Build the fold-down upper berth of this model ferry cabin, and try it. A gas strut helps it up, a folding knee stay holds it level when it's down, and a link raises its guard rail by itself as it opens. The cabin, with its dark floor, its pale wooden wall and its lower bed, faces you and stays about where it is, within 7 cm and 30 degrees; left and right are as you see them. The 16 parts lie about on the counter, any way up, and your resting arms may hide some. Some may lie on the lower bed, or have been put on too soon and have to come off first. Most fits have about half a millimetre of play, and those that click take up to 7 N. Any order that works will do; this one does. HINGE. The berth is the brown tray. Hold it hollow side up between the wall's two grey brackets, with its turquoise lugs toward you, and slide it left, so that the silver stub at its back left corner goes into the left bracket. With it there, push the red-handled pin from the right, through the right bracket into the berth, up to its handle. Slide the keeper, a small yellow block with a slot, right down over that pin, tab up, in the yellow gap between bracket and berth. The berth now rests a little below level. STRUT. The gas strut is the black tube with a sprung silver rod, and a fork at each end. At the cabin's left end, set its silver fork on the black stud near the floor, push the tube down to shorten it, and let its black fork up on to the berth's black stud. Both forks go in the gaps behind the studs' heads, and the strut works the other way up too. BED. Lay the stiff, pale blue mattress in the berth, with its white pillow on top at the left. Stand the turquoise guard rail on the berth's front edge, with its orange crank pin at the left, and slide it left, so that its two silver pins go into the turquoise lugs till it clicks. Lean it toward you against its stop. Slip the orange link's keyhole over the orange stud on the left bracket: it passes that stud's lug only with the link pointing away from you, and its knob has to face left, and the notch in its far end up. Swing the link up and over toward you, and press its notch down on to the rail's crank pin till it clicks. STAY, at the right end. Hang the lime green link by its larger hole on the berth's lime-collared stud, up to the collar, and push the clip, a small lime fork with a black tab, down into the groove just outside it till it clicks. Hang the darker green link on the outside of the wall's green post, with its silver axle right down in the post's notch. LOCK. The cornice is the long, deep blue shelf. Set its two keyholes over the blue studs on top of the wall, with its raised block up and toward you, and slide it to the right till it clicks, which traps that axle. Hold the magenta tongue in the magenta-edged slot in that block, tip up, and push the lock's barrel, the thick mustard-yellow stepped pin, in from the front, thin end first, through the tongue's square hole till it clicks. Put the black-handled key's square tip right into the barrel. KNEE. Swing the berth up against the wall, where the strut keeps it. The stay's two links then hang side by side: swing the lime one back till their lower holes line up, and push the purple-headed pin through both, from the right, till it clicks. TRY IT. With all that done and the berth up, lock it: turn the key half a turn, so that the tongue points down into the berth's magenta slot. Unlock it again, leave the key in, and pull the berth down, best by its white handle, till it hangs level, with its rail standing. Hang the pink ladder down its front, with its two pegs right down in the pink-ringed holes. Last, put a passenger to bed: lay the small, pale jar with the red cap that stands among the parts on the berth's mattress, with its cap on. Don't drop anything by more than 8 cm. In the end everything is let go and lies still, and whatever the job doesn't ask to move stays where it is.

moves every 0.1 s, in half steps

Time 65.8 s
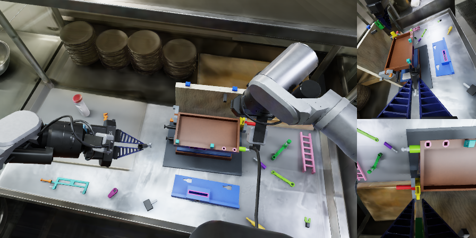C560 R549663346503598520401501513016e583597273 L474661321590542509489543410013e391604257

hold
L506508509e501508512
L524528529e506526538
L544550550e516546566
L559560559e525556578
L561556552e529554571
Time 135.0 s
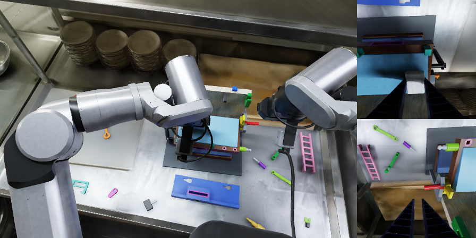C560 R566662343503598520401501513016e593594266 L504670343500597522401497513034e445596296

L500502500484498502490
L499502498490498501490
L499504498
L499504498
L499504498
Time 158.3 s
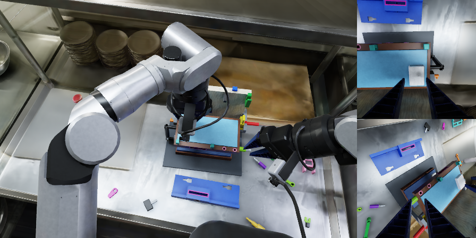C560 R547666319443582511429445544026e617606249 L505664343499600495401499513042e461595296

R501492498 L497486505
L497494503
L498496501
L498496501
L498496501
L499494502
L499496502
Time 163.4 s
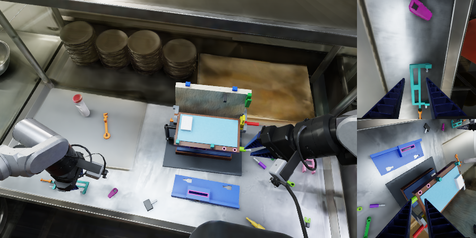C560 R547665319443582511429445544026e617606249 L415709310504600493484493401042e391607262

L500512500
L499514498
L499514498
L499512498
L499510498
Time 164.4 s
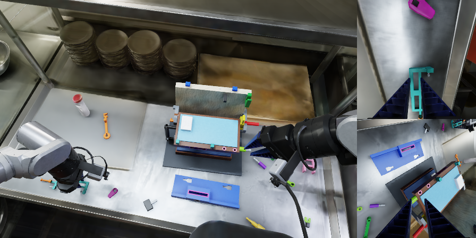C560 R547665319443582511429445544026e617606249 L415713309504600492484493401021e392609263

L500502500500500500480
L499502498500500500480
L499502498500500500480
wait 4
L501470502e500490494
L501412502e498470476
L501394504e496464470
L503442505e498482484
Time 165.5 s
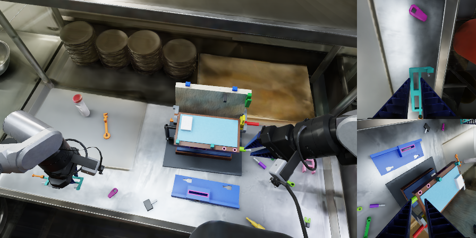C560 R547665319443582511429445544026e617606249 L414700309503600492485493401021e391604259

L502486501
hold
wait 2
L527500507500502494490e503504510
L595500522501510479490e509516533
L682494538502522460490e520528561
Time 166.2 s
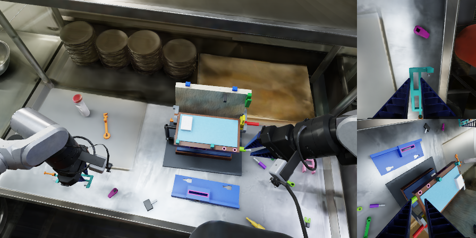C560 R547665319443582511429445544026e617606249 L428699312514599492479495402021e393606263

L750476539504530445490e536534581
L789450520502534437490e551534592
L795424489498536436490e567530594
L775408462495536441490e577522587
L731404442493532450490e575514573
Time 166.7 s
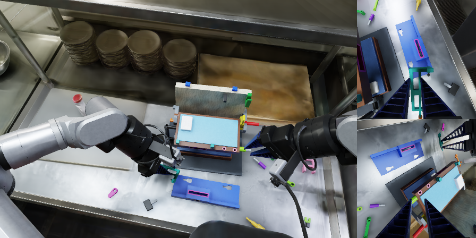C560 R547665319443582511429445544026e617606249 L499682309559578477452511413021e407613285

L669418442492524463490e563508551
L599446461494514479490e541504530
L538478486498506492490e518500512
L508494500
hold
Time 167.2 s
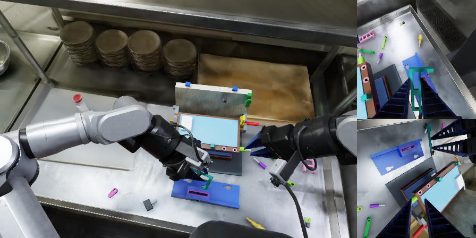C560 R547665319443582511429445544026e617606250 L517673302566568469446515417021e415614291

hold
hold
R490504492497494503500e498504507
R463514471489480511500e489516522
R433524450479468522500e481530538
R418522439476462533500e475542546
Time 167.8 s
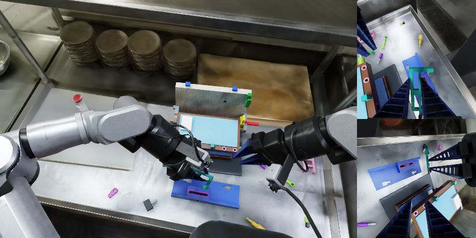C560 R536667311433574492429440536026e615610254 L517673302566568469446515417021e415614291

R418510439479462539500e473546547
R432500454485470535500e475540538
R457498472490482523500e480528526
R485502492494494510500e490512511
hold
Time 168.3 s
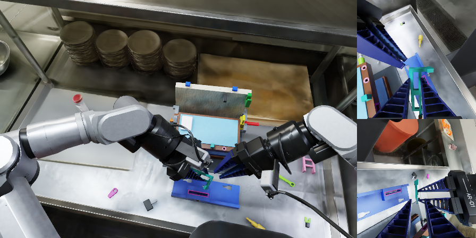C560 R524667302423556471437428529026e610617261 L517673302566568469446515417021e415614291

hold
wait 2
R498504501
R495506497
R493508496
R490510494
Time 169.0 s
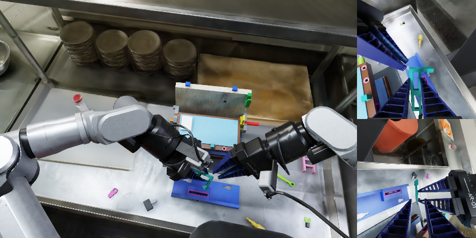C560 R523668302422556471437428529026e610617261 L517673302566568469446515417021e415614291

R491510496
R493508496
R493508496
R493508496
R493506496
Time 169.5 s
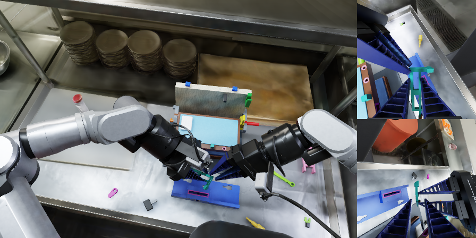C560 R521670301422556471437428529026e610618262 L517673302566568469446515417021e415614291

R495506495
R495506495
R495506495
R495506497
R495506497
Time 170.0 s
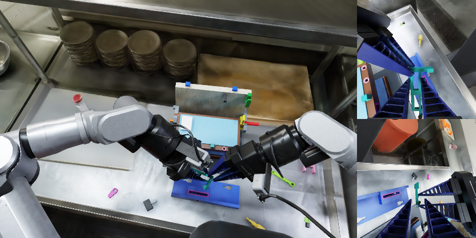C560 R520670301422556471437428529026e609618262 L517673302566568469446515417021e415614291

R497504497
R497504497
R497504497
R495506497
R495506497
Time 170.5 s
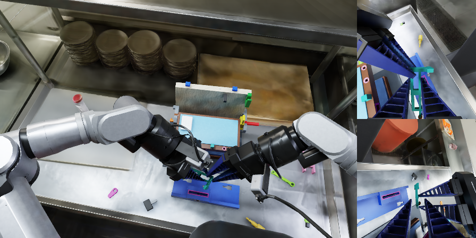C560 R519671301422556471437428529026e609618262 L517673302566568469446515417021e415614291

R495506497
R495504497
R495504495
R497504497
R499504498500500500474
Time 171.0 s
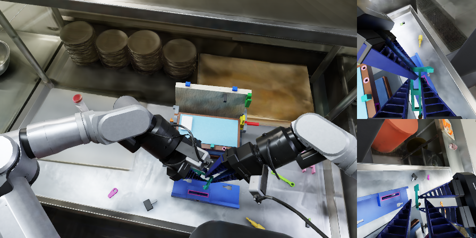C560 R518672300422556471437428529020e609619262 L517673302566568469446515417021e415614291

R499502498500500500474
R499502498500500500487
hold
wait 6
L500500500500500500514
L500500500500500500512
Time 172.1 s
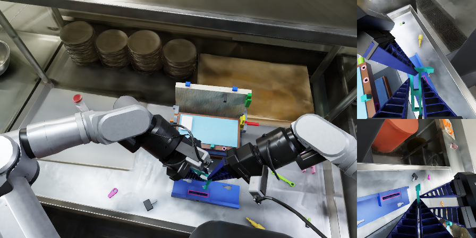C560 R518672300422556471437428530005e609619262 L517673303566568469446515417027e415614291

L500500500500500500509
R502504501
R502504501
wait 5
L482500509e490498492
L434496526501498502500e467494478
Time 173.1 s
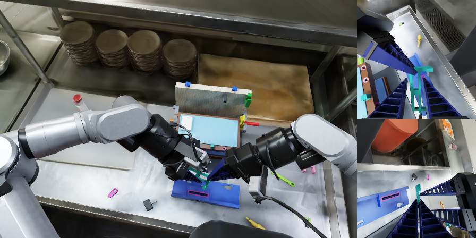C560 R518672300422556471437428529005e609619262 L514673303566568468445515418031e413614289

L376492546e443488455
L342480544e432482439
L338472531e439478434
L363468516499498498500e451478441
L411476507e471486462
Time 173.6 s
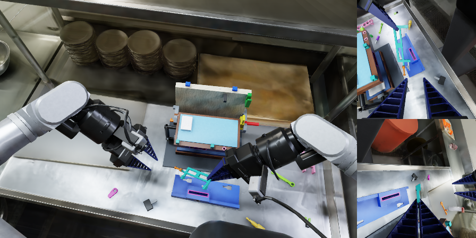C560 R518672300422556471437428530005e609619262 L479667310566568468445515418031e400610276

L464490503e489494482
L492498502
hold
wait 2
R501496502504496501497e500500500
R502488506517490502497e500500500
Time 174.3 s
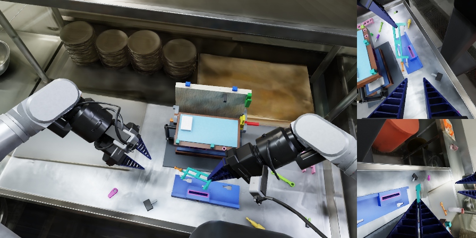C560 R518672300423557471437427526005e609619262 L477666310566568469446515417031e399609275

R501476512534480503497e503498497
R502466516549470506497e503496497
R504458522560466507497e505496495
R507452527568464505497e507496494
R510448530571462502497e507496494
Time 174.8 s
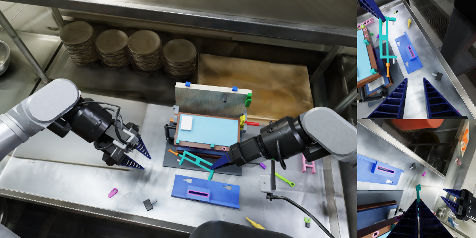C560 R520663306428567481440427468005e610618261 L476666310566568469446515417031e399609274

R513444532572460499497e505496495
R516446535570464498497e505498495
R517448533562470498497e507498494
R518454528551474497497e505496495
R514462521538480496497e503496497
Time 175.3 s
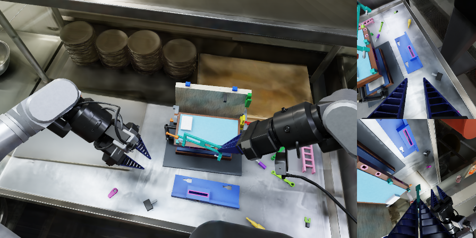C560 R525651315433575501456461419005e611618260 L476666310566568469446515417031e399609274

R508476514524490498497e501498498
R502488506510498499497e501500498
hold
hold
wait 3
R501504504504496499497e500504500
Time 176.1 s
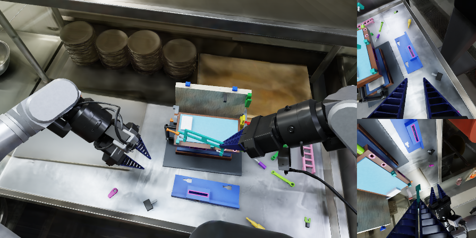C560 R525649316434575505458468415005e611618260 L476666310566568469446515417031e399609274

R503518512512490499497e499516502
R505534519525482500497e501534502
R507548527532478498497e500546500
R505556528536474497497e500552500
R505556526538474496497e499554496
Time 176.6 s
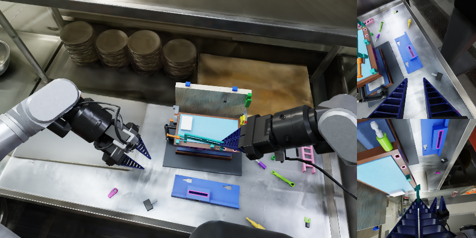C560 R527660322435575513475495403005e611627260 L476666310566568469446515417031e399609274

R509550525534478497497e500550494
R507538519528482497497e498540494
R503524512516490498497e499526496
R499510502506496500497e499512498
hold
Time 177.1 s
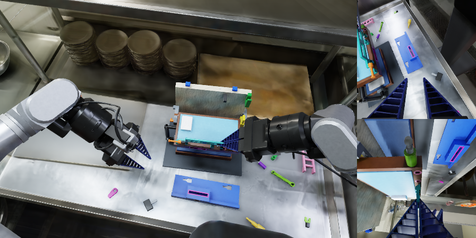C560 R528667326435573519486513402005e611635259 L476666310566568469446515417031e399609274

hold
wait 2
R501500502
R499502502
R499504502
R499504502
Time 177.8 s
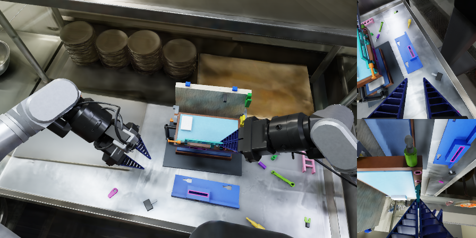C560 R528667326434573519486513402005e611635259 L476666310566568469446515417031e399609274

R501504502
hold
hold
hold
R500504500
R500504500
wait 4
R498502501
R496502501
hold
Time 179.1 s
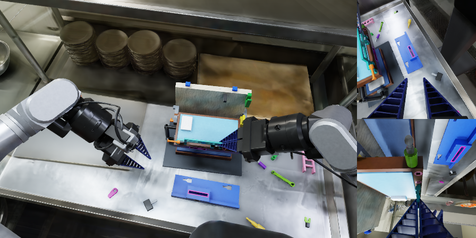C560 R528668326434573519486513402005e611635259 L476666310566568469446515417031e399609274

R498502501
R496502499
R496502499
R494502502
R492502500
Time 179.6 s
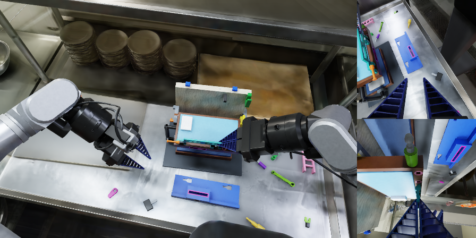C560 R527668326434573519486513402005e610635260 L476666310566568469446515417031e399609274

R492502500
R494502502
R496502501
R496502501
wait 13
R494500502
R494500502
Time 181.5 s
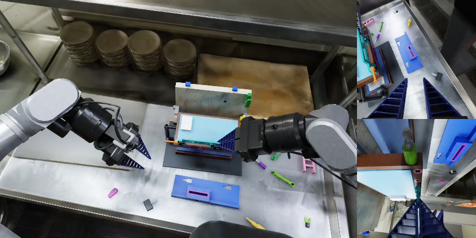C560 R526668326434573519486512402005e610635260 L476666310566568469446515417031e399609274

R492502502
R490502503
R490500503
R496500501
R496500499
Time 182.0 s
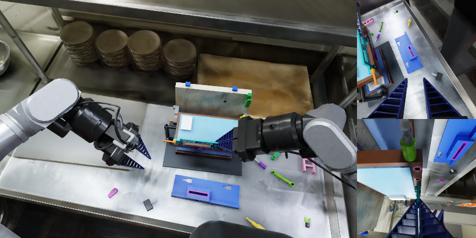C560 R524668326434573519486513402005e609635261 L476666310566568469446515417031e399609274

R494500500
R494500502
hold
hold
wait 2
R500500500506498498497
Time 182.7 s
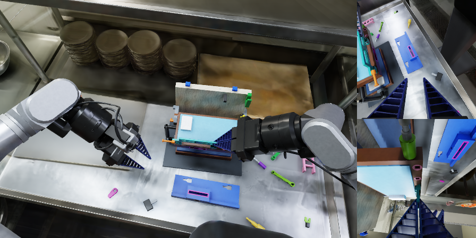C560 R524668326435573519486513402005e609635261 L476666310566568469446515417031e399609274

R499502498510498499497
R500500500515500500497
R502502499515500500497
R502502499508500500497
hold
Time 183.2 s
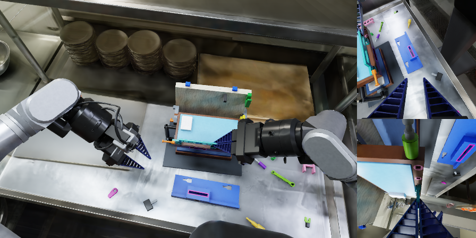C560 R524668326434571525487522403005e611636258 L476666310566568469446515417031e399609274

hold
hold
R502502501502500499514
R502502501502500499509
R502500499499500498505
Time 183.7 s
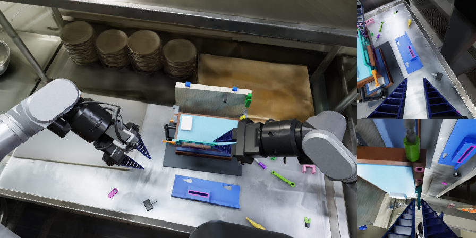C560 R524668326435571525487522403013e612636258 L476666310566568469446515417031e399609274

hold
hold
hold
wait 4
R512488497e508494492
R536466488e522482480
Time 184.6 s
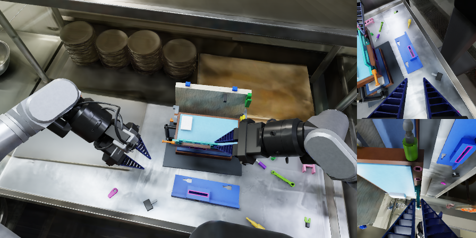C560 R525668326435572525487522403013e612636258 L476666310566568469446515417031e399609274

R540458487e525480477
R521476492e513490486
R503494495
hold
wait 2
L497506503502500501500e500500500
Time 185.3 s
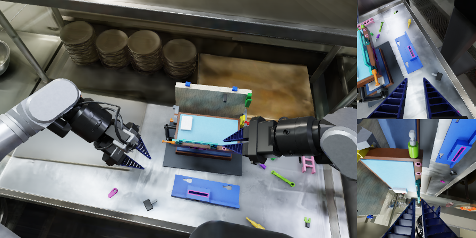C560 R530662324435572525487522403013e615633255 L476666310566568469446515417031e399609275

L488522516510502506500e501502504
L474546534518506512500e505506509
L461566548526510518500e508508514
L450578561531514523500e510510516
L440582570534518528500e513512519
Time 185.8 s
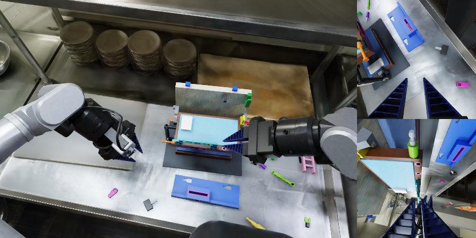C560 R530662324435572525487522403013e615633255 L466681322552583481436523427031e400611277

L428584577537522531500e513514519
L421580583538526535500e513514519
L415574585537528538500e515514519
L414562583535532538500e515514519
L415548578533532537500e513512517
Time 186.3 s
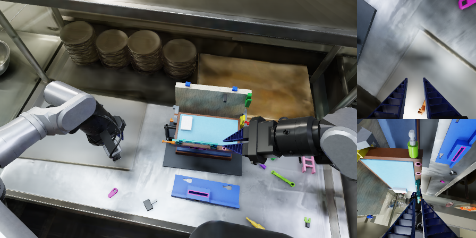C560 R530662324435572525487522403013e615633255 L443700344519598504412519455031e404614282

L425536574528532536500e514512515
L436526563521530534500e514512515
L450518553518526528500e512510513
L463512541514520521500e508506508
L481506524507512512500e506504507
